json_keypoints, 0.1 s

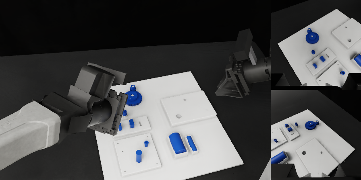R 360 -300 132, 41 71 -57, 87 -50 0, 24. L 293 21 122, 61 -35 -71, -50 -86 0, 40. Camera -126 4 706, 67 -8 -74, -13 -99 0
{"right": {"points": [310.8, -385.3, 200.7, 341.3, -289.4, 131.8, 379.0, -311.2, 131.8]}, "left": {"points": [219.7, 62.9, 206.7, 277.9, -5.2, 121.5, 308.0, 46.5, 121.7]}}

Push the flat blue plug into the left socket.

{"done": true}
